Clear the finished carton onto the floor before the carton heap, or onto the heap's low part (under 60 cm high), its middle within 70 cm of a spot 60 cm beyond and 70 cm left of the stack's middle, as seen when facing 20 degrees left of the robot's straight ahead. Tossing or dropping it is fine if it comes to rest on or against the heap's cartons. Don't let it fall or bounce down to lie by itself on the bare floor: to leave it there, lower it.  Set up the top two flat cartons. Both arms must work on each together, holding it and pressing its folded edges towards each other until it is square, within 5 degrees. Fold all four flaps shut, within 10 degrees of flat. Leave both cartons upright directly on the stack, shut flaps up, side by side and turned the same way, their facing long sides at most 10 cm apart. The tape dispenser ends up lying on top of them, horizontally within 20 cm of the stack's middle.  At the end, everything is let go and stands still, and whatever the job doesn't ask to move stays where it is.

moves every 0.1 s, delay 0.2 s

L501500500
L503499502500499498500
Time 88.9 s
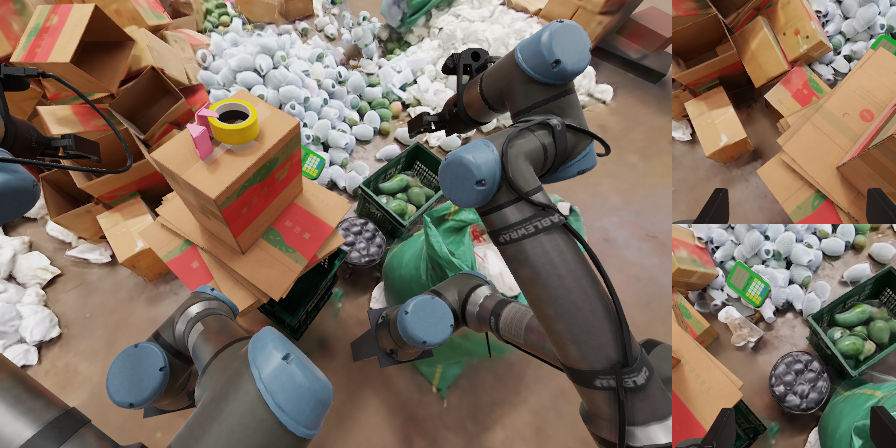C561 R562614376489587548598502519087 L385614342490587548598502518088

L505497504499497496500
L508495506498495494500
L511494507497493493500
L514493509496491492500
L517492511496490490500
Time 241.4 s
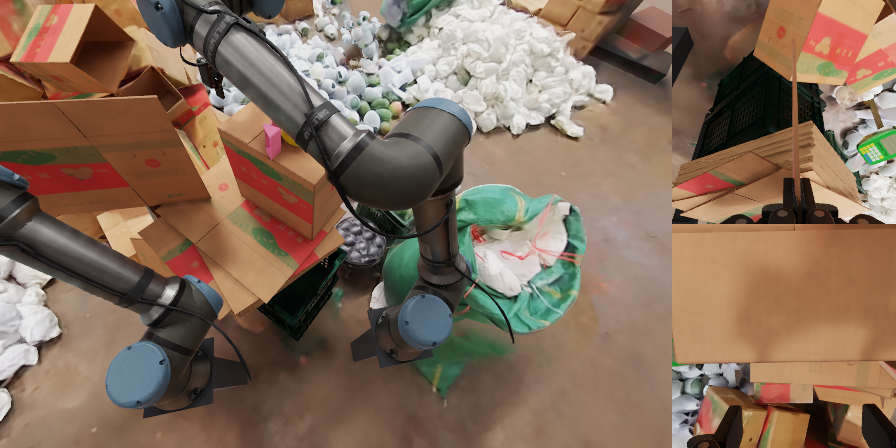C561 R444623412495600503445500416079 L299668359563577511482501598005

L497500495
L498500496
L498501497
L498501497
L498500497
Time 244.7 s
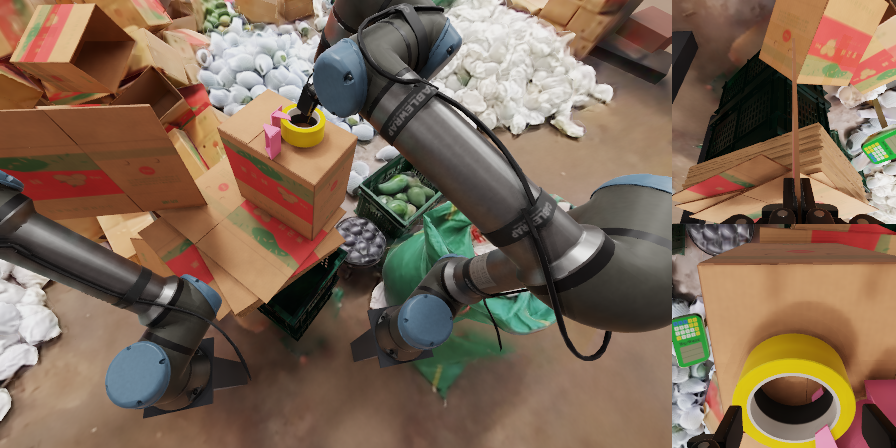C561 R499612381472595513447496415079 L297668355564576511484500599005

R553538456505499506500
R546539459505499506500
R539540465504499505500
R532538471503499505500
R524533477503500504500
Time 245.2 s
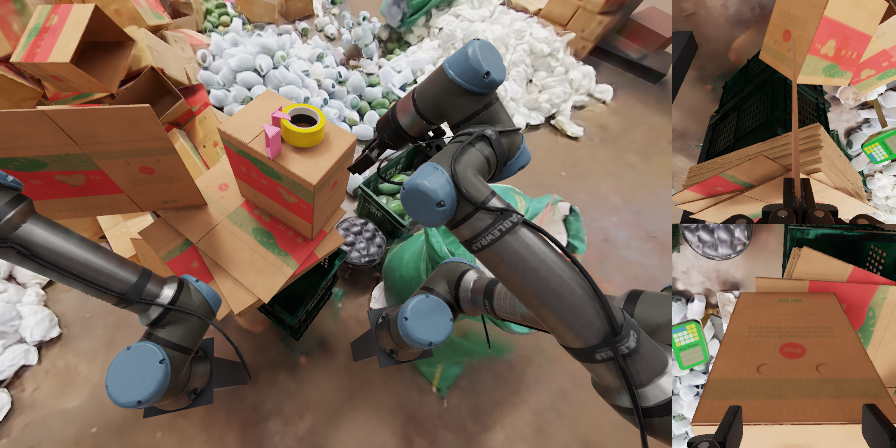C561 R525627360462590521448498414079 L297668355564576511484500599005

R517525483502500503500
R510516490
R504508496
R501503499
hold
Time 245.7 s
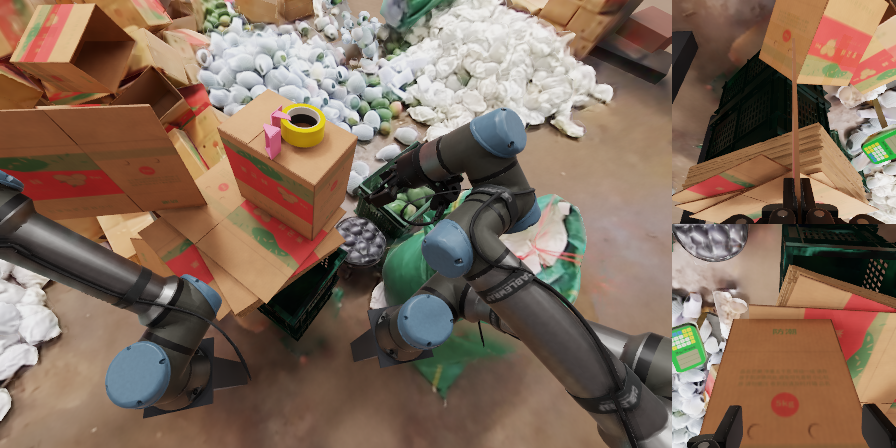C561 R534639352457587524449498414079 L297668355564576511484500599005

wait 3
R498503501
R493509506501500500500
R486518513
R480528520501499501500
R477537523501499501500
R476544523501499502500
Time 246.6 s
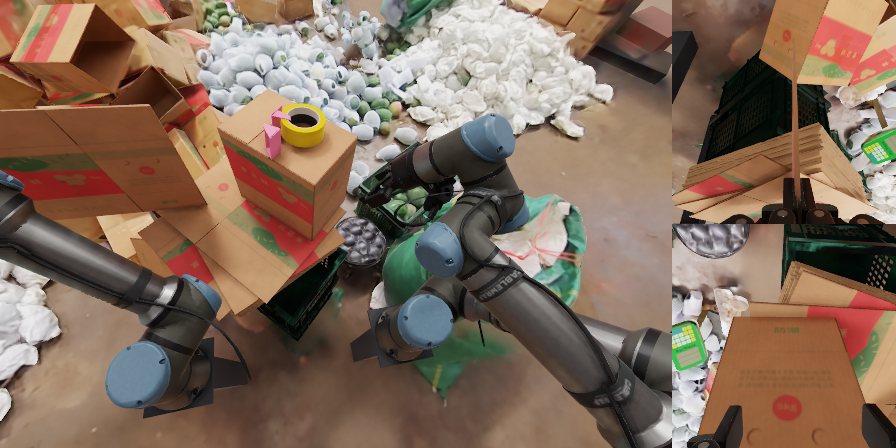C561 R532641354457587525449499414079 L297668355564576511484500599005

R477549521502500502500
R479553518
R482554514502500502500
R486553509501499502500
R491550504502499502500
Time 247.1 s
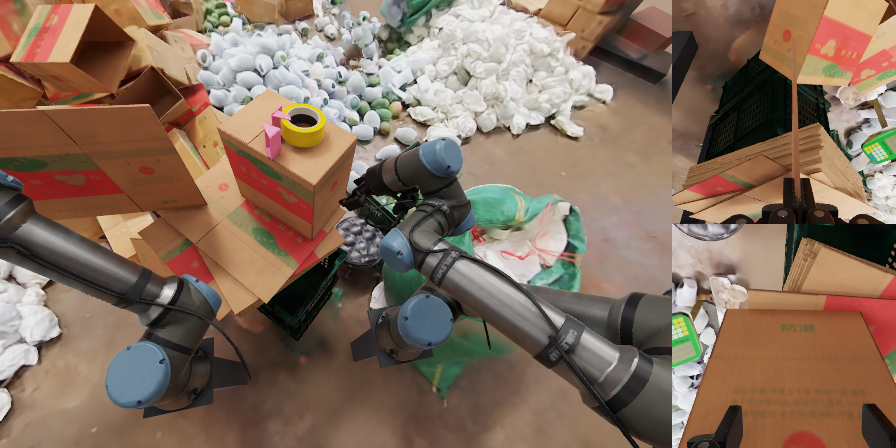C561 R520664364454585526449500414079 L297668355564576511484500599005

R495545500501499502500
R498539498
R500531496501500502500
R501523496
R501514497
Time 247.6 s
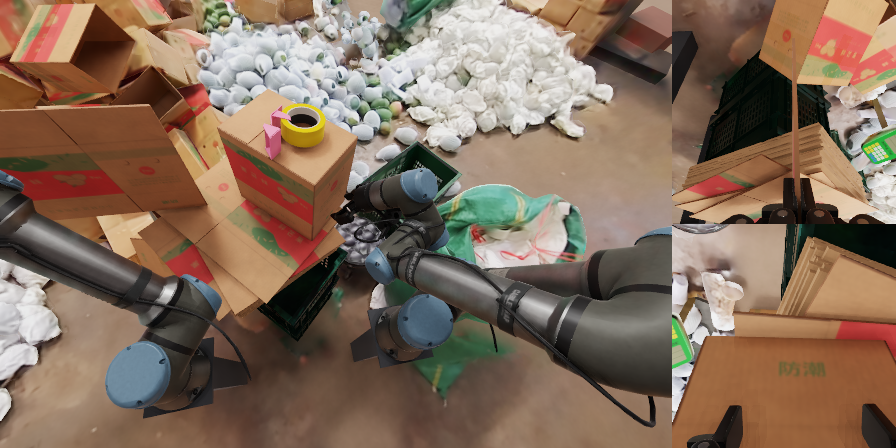C561 R517683366451583528450500413079 L297668355564576511484500599005

R500506499
hold
hold
hold
hold
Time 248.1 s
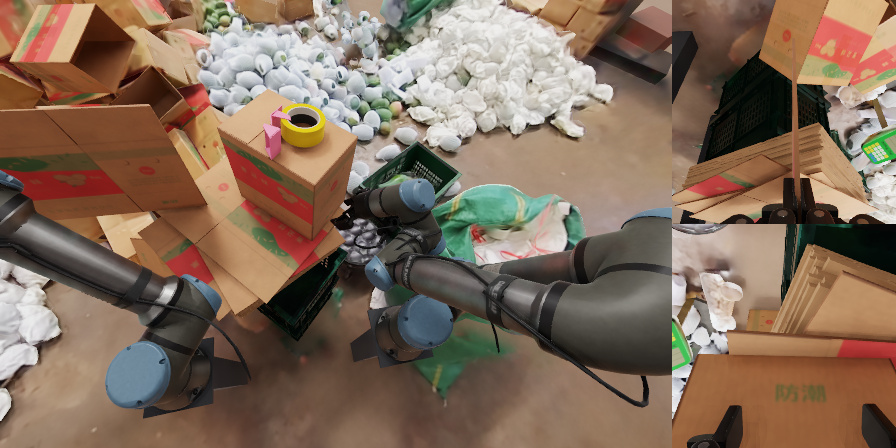C561 R518689365450582529450500413079 L297668355564576511484500599005

R495500502500503500508
R491500505500507500508
R489500507500506500508
R491500506
R492498505
R493496504
R493494505500497500500
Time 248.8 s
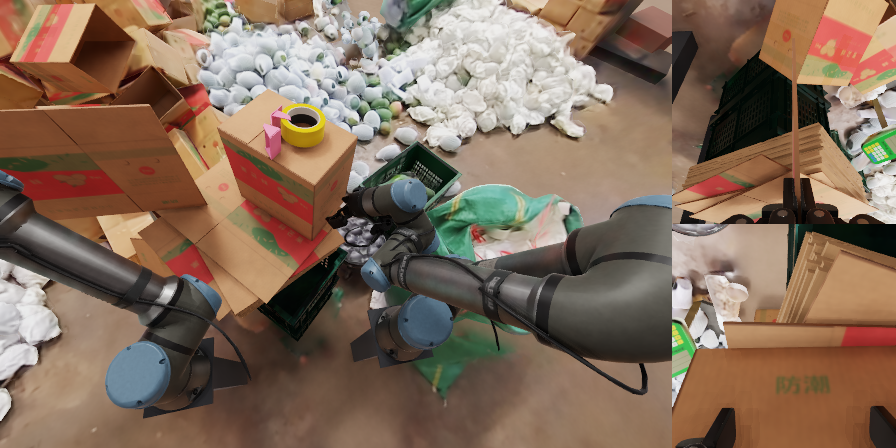C561 R515689367452582531445500416087 L297668355564576511484500599005

R493494504500495500500
R493493505500496500500
R493493505
R492493505
R492493505
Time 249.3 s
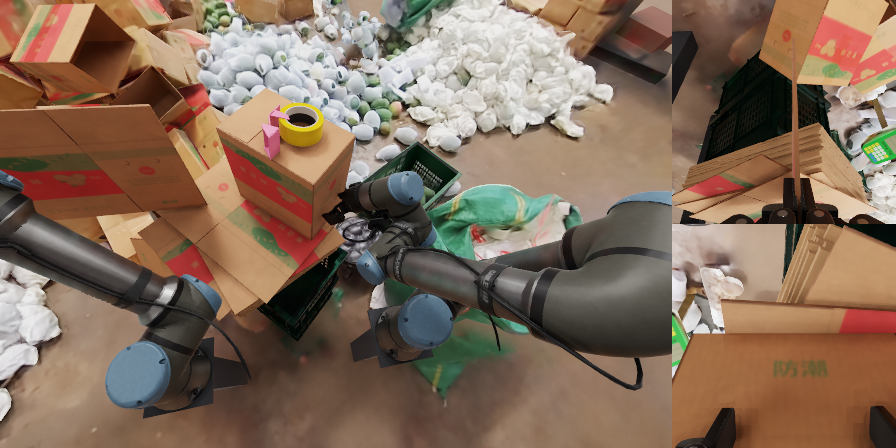C561 R511687369451582529449500414087 L297668355564576511484500599005

R492493505
R493492505
R492493505
R492493505
R492492505
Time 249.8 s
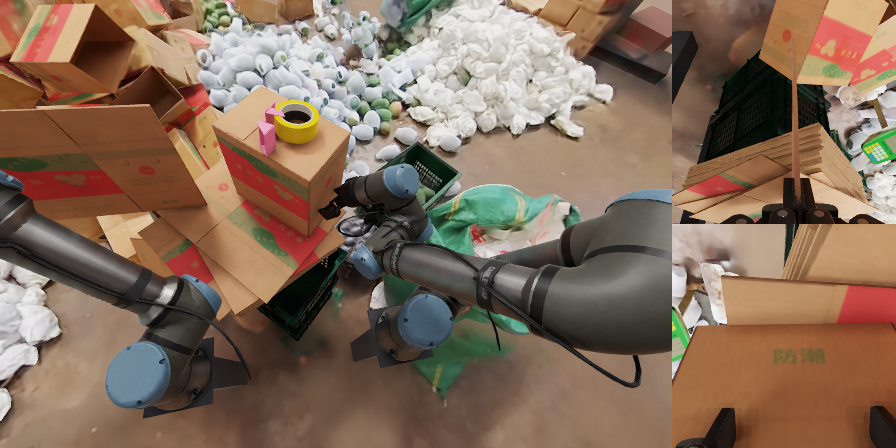C561 R508684371451582529449500414087 L297668355564576511484500599005

R493492505
R492492505
R492493505
R492493505
R492493505
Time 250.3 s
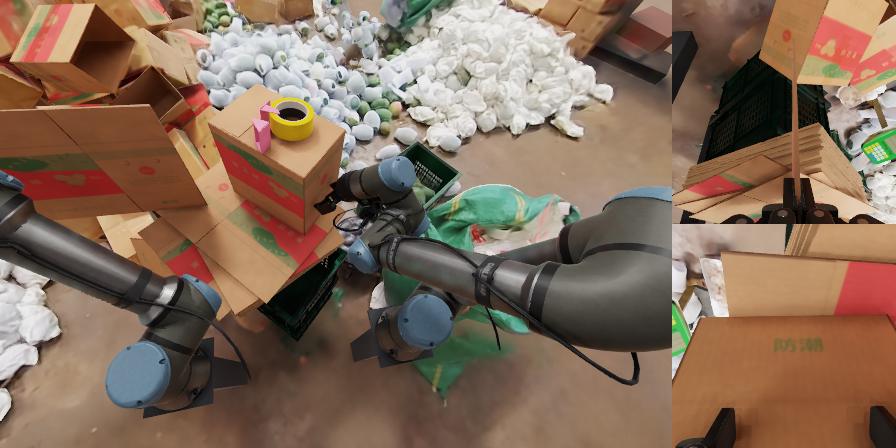C561 R505681373451582529449500414087 L297668355564576511484500599005

R492492505
R492493505
R493493505
R492493505
R492493504
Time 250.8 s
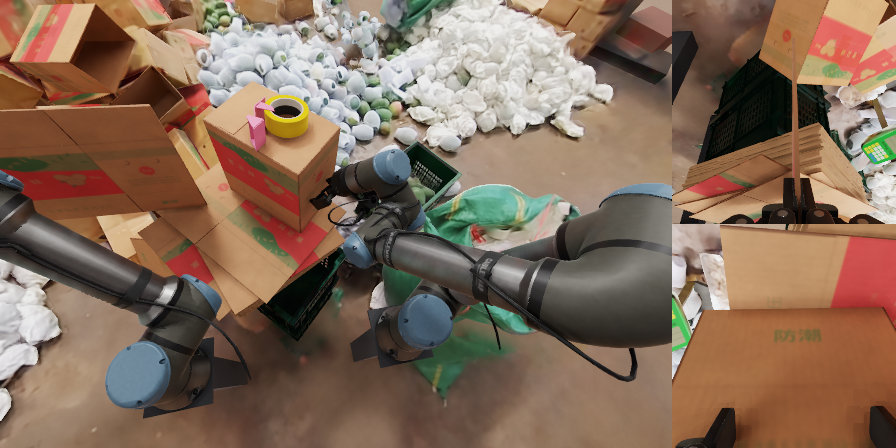C561 R501677375451582529449500414087 L297668355564576511484500599005

R492492505
R493493505
R492492505
R492493505
R492492505
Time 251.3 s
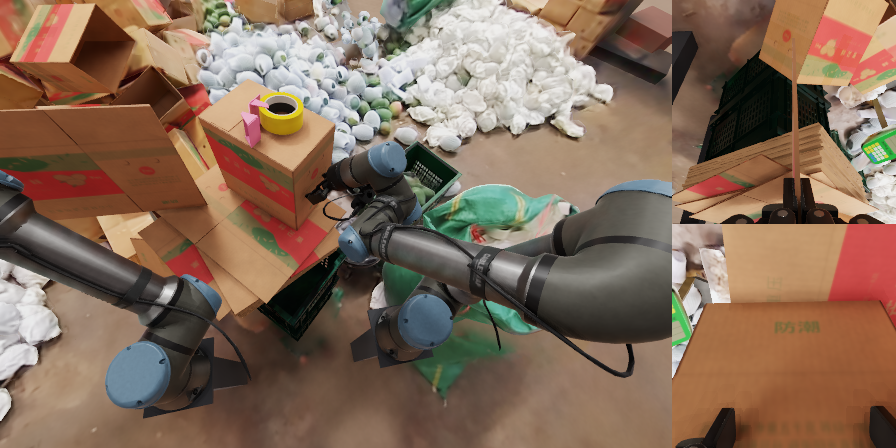C561 R498674377451582529449500414087 L297668355564576511484500599005

R493493505
R492493505
R492493505
R492493505
R492493505
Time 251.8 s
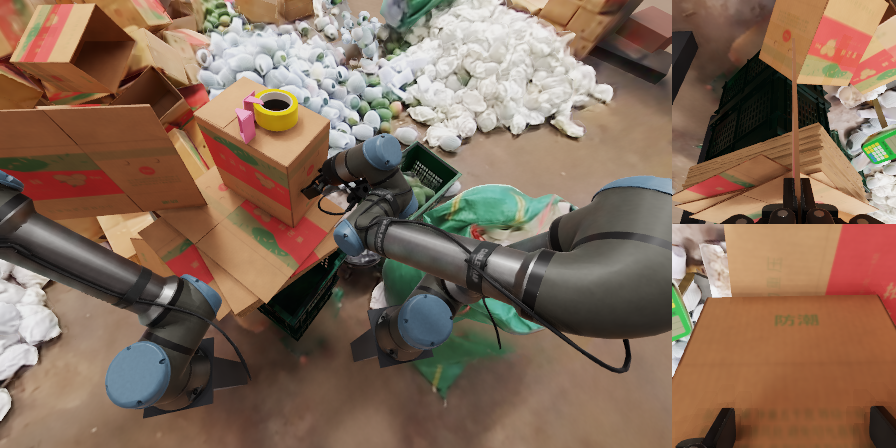C561 R495671379451582529449500414087 L297668355564576511484500599005

R492493505
R492492505
R493492504
R492493505
R492493505
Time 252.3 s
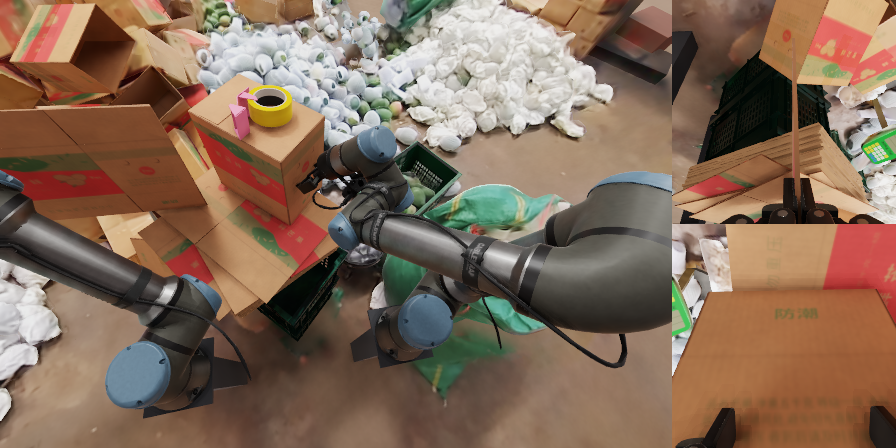C561 R491668381451582529449500414087 L297668355564576511484500599005

R497494502
R502495498
R505496496
R505496497
R505496497
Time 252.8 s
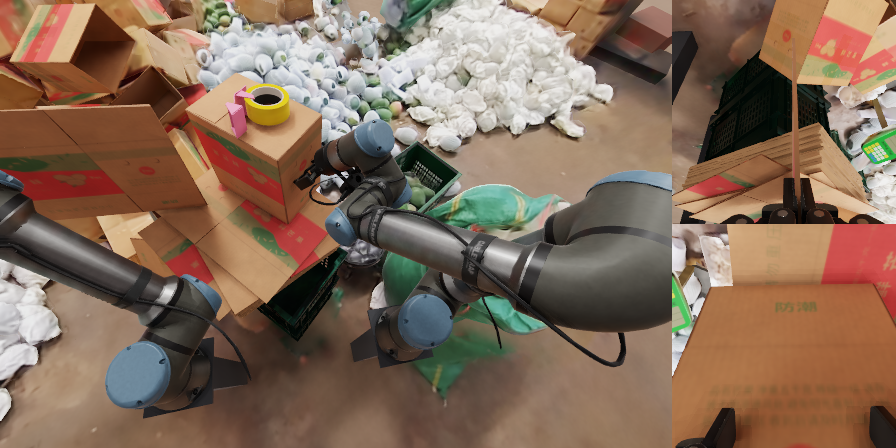C561 R490666382451582529449500414087 L297668355564576511484500599005

R505496498
R505497498
R504498498
R504498498
R503498498
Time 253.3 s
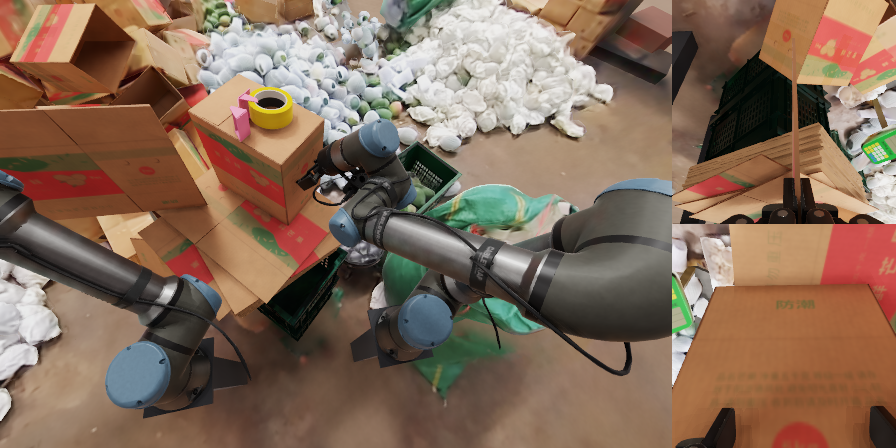C561 R492664381451582529449500414087 L297668355564576511484500599005

R503498498
R503499498
R503499499
R502499499
R502498499
